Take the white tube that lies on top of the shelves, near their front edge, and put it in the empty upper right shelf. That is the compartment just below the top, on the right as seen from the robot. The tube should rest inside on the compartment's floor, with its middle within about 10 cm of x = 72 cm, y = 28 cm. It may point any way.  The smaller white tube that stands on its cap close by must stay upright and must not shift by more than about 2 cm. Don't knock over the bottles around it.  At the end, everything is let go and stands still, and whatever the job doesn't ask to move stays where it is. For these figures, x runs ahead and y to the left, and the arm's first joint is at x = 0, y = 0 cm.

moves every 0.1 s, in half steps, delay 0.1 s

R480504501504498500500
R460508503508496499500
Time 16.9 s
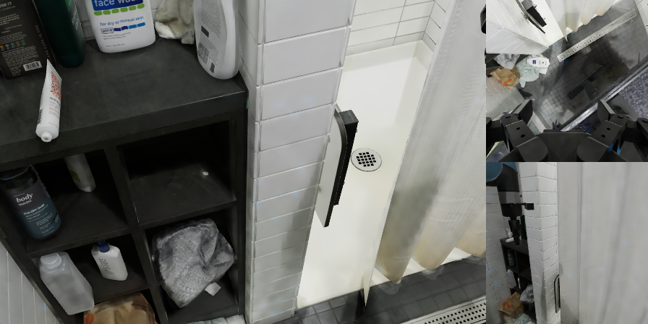C551 R572589350499600501597501476085

R416518507516492499500
R380526510522490501500
R338536512530486500500
R309542514536484500500
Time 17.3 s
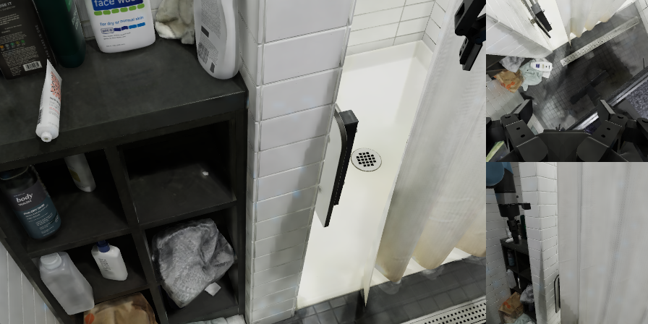C551 R564591351499600507598502479085

R288548513540482499500
R276550514542482499500
R270552513542480499500
R266552513544480499500
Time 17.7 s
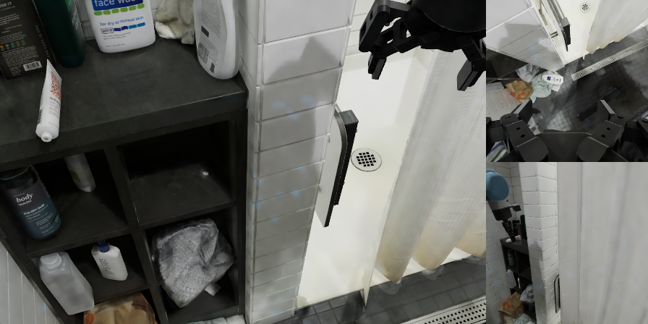C551 R540595354499597523599505487085

R266552513544480499500
R264550513544480499500
R264550513544480501500
R264548513544480501500
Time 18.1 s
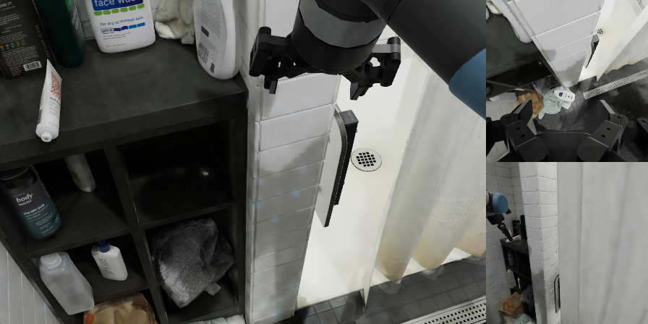C551 R512601356496591541600506496085

R266550513544480501500
R266550513544480499500
R266550513544480499500
R266550513546480499500
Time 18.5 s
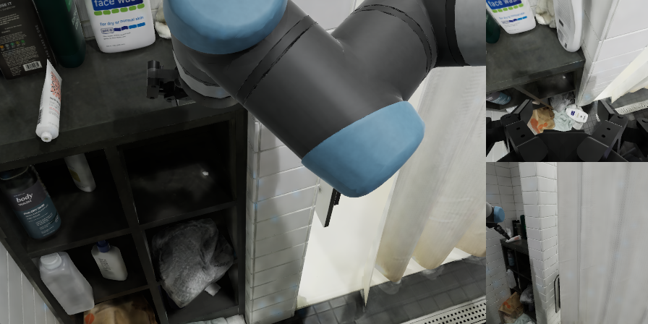C551 R484606358492582556600506506085

R266550513546480499500
R268550513546480499500
R284548512542482499500
R300546511538484500500
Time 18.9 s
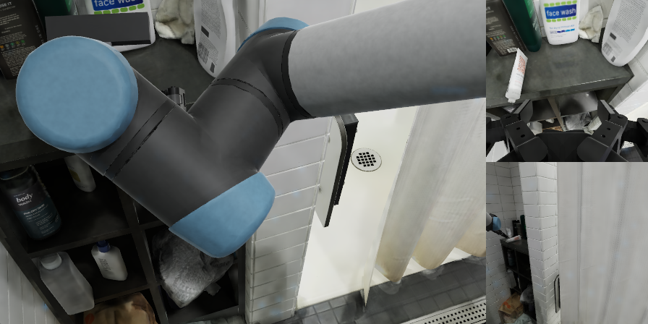C551 R456612361487570570599504515085

R338538508530486498500
R372532506524490498500
R416524503516492499500
R450518501510496499500
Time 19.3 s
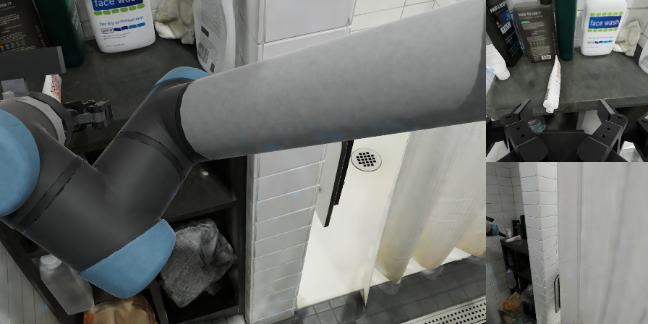C551 R435616362482560578598501521085

R474512500506498498500
R488510499
R494508498
R496506498
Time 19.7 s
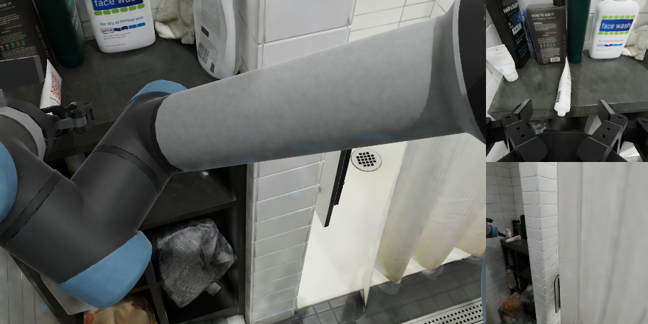C551 R430617362481557580597500522085

R498506498
R500504498
hold
hold
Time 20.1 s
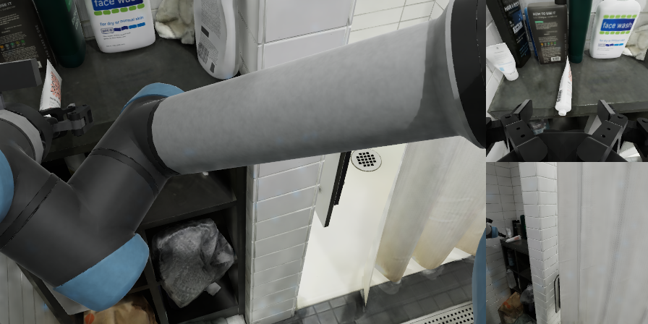C551 R430617362482557580597500522085

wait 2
R497512512500502502491
R490526527500504502491
R483548551500510502482
R479564575500516502482
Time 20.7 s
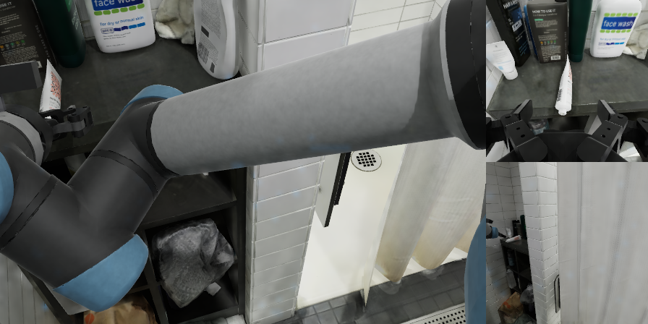C551 R429619363482557580598499522083

R479566583500516500481
R483564583500512500485
R487552573500508500490
R492542561500504500494
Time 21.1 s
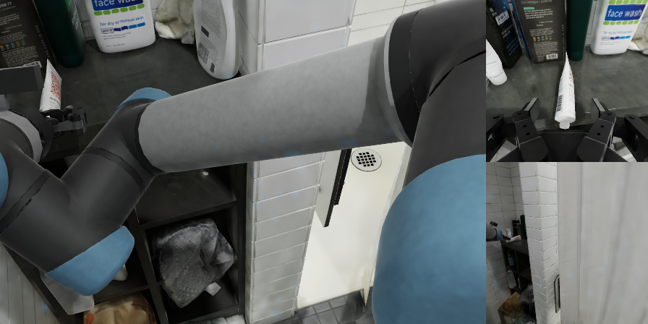C551 R427626372487557581599500516065

R495528544500502500483
R496518530500502502486
R499510518500502502460
R499504510500502502460
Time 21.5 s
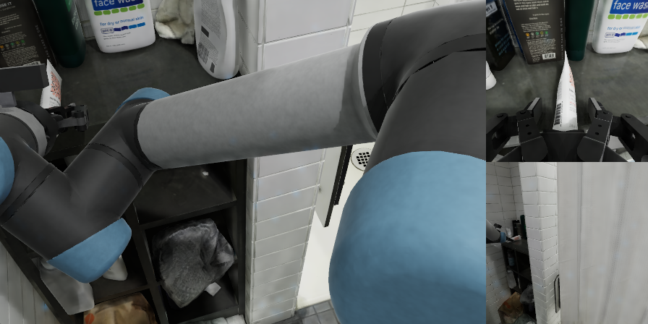C551 R426630377488557581599499515057

R500502506500502502460
R500500504500500500460
R500500504500500500462
R502500504500500500475
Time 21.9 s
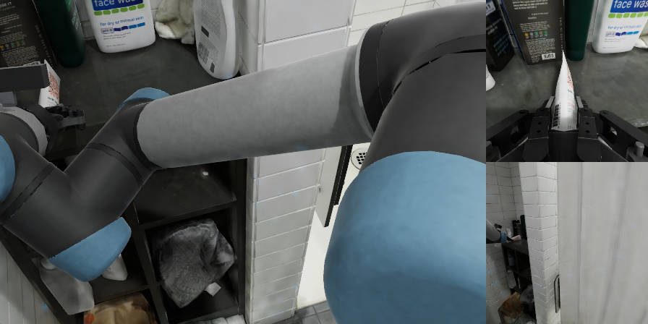C551 R426631377488557581599500515025

R500500502500500500475
R500500502500500500475
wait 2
R503496484
R504494470
R512486441
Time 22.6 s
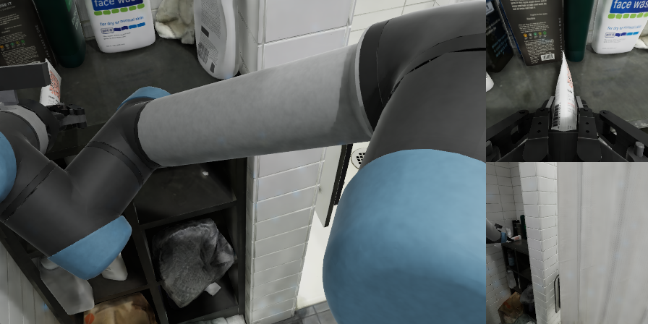C551 R426631378488557581599500515025

R519480415
R550472401
R580468395
R624466400
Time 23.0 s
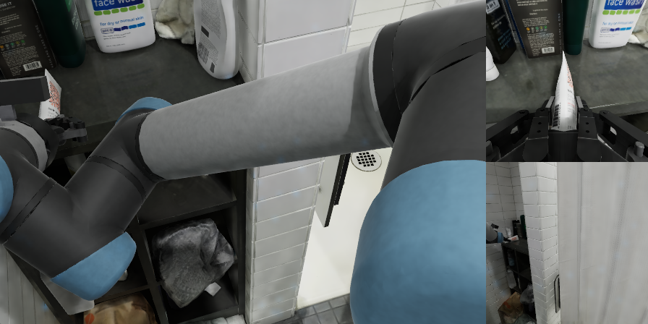C551 R429630370488557581599500515025

R658464406500496502490
R685466412500494502490
R701468415500492504490
R694492426500490504490
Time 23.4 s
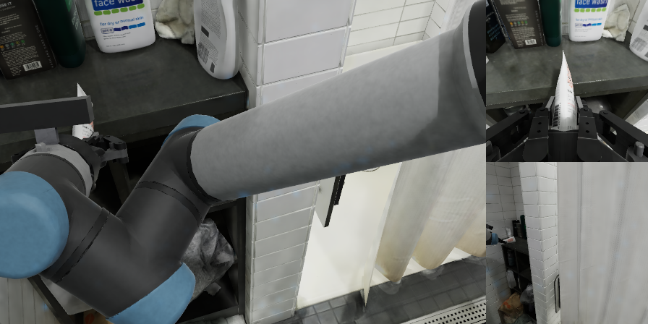C551 R445627359487558581599500516025

R682516434500488504490
R649566452500488504490
R618608468500486504490
R583650485500486504490
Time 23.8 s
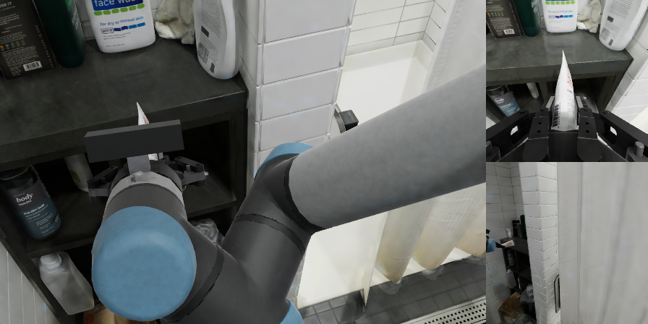C551 R467629351483557580598501520025

R558682496500486504490
R540704503500486502490
R531716508500486502490
R525722514498488502490
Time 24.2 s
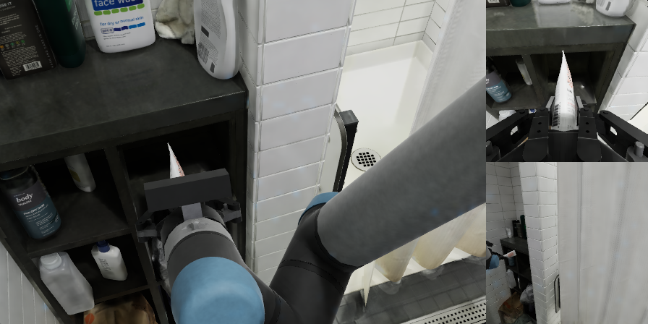C551 R475650350477557579597503526025

R523724521498490502490
R518706531500494502490
R513688541
R507648542
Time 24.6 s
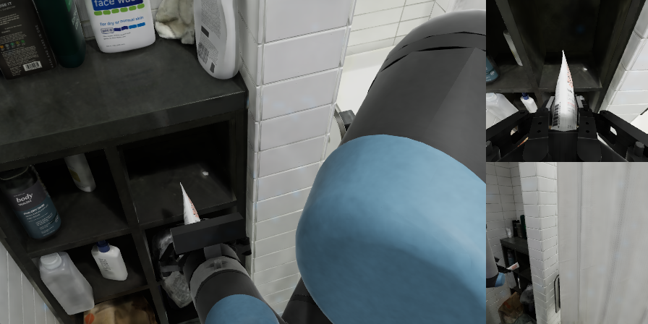C551 R477676353473557578595503530025

R503614540
R502574528
R501544518
R501524510
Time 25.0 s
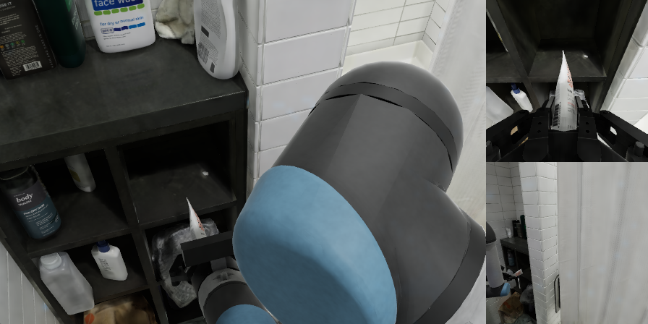C551 R478691358473557578595504530025

R500510504
R500504502
hold
hold
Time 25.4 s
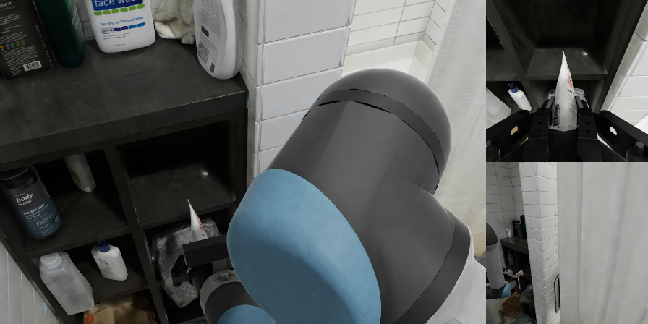C551 R478694359473557578595504530025

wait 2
R495500514
R488500531
R478504564
R470506590
R461510617
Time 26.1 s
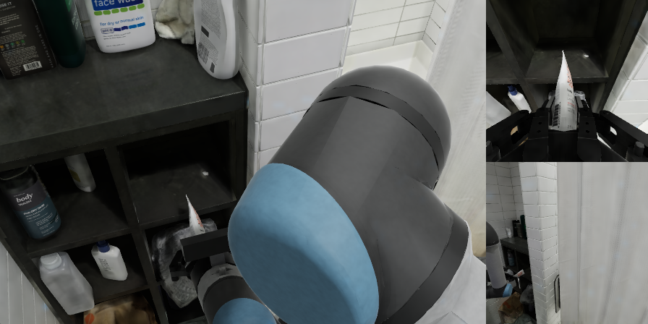C551 R476694362473557578595504531025

R456512633
R453514645
R451514649
R453520645
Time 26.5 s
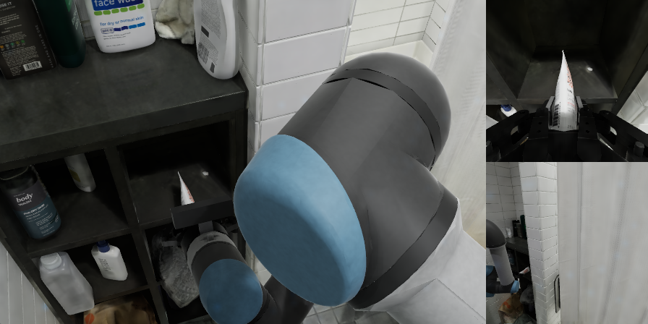C551 R471695377473557578595504530025

R455528641
R463532617
R470536594
R478536568
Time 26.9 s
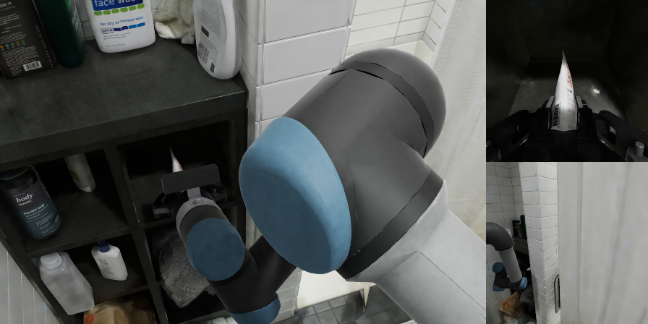C551 R466697394473557578595504530025

R485534547
R492526529
R495518516
R499510508
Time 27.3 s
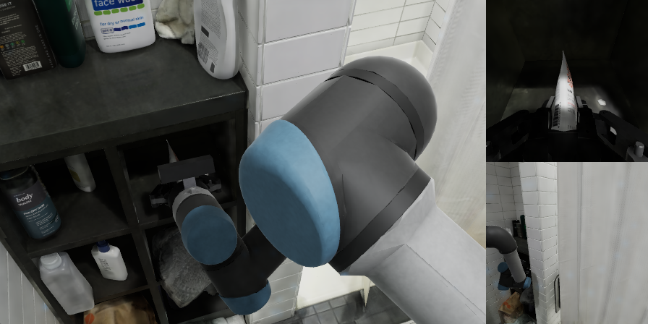C551 R464701400473557578595504530025

R498506504
R500504502
R500504502
hold
R502502498498500498540
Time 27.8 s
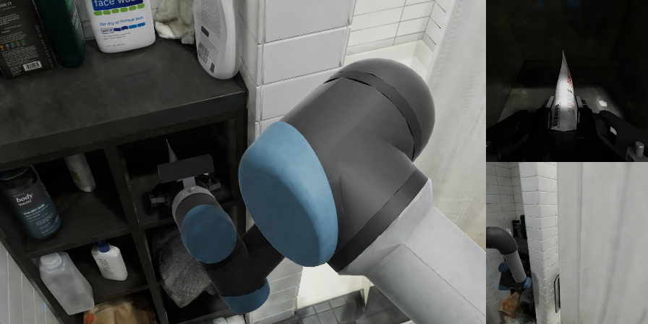C551 R463702401473557578595504530025

R502502496498500500540
R502500494500500500540
R502496494500500500540
R505486484500500500540
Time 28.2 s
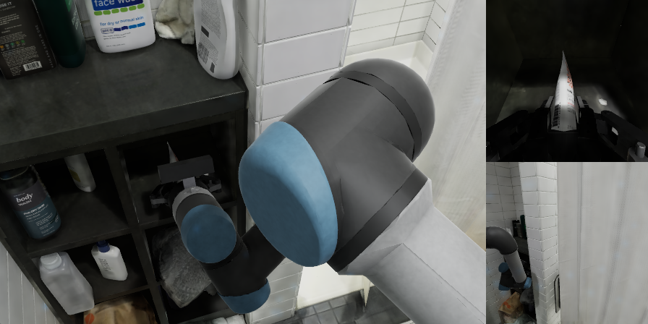C551 R464703401473557577595504531028

R510476471500500500540
R517458445500500500526
R523442422500500502520
R531430394502500502518
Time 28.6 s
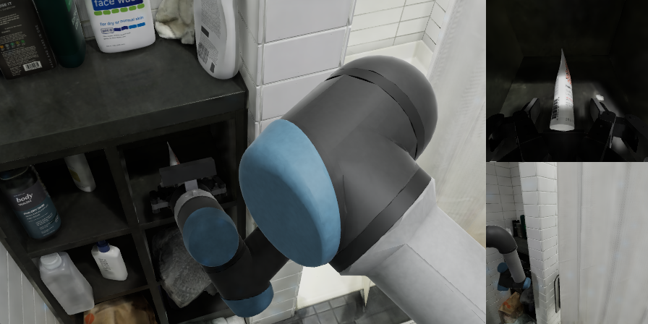C551 R465701398473558577595503530071

R536422373502500502509
R538426369
R536430371
R531442392
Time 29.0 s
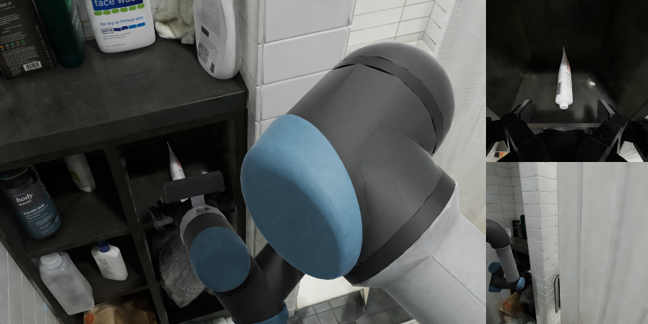C551 R469694384474558577595503530085

R525452412
R516464441
R508474463
R503482480
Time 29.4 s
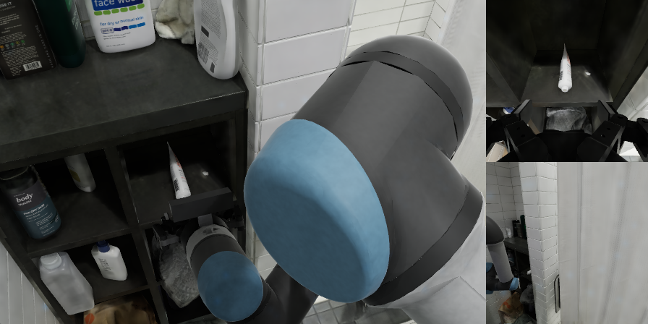C551 R473689373474558577595503530085

R499486488
R497488492
R498488494
R498490496
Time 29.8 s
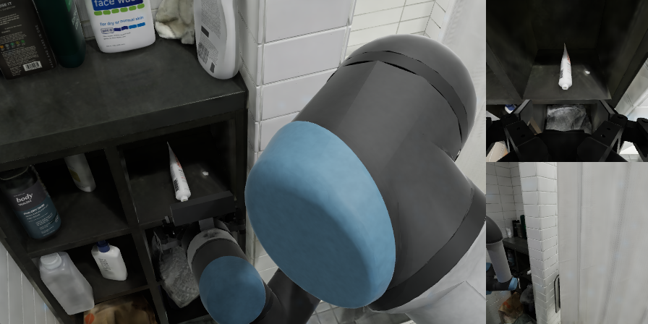C551 R473688372474558577595503530085

R498492498
R498496500
hold
hold
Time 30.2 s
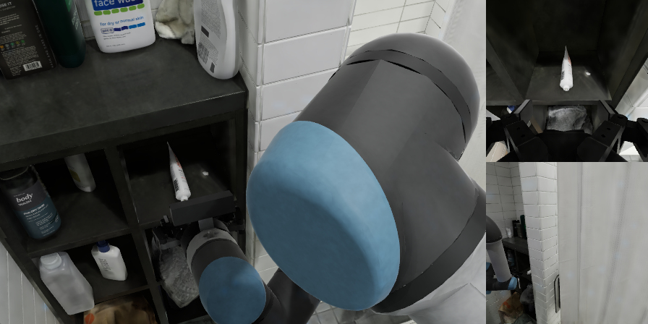C551 R473687371473557578595504530085

hold
hold
hold
hold
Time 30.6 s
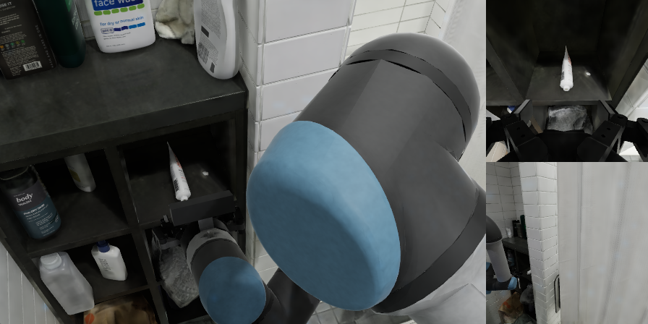C551 R473687371473557578595504530085

hold
hold
hold
hold
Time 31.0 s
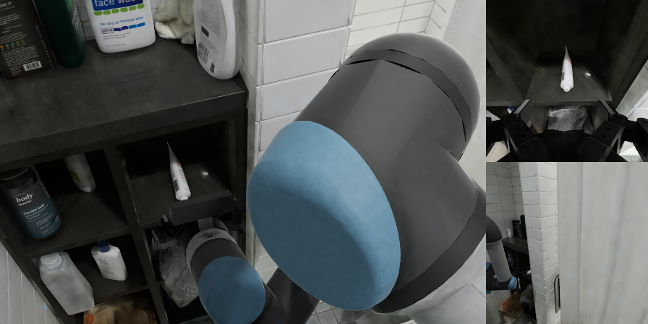C551 R473687371473557578595504530085

hold
hold
hold
hold
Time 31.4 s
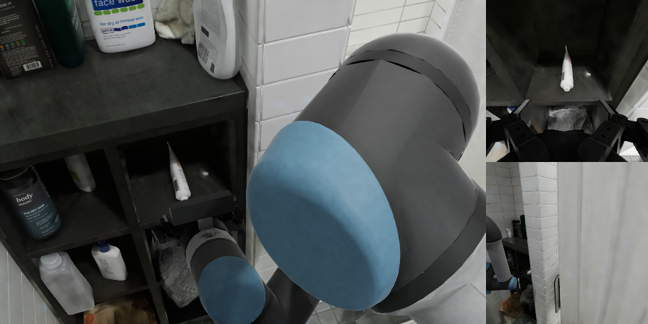C551 R473687371473557578595504530085

done
